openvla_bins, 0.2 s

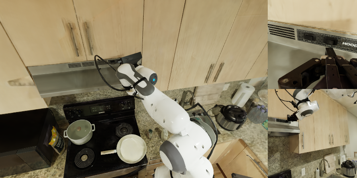R -85 -172 1004, -54 -36 76, 83 -36 43, 0. Camera 1463, 0 -76 -65

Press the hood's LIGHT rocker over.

126 126 131 128 128 128 0
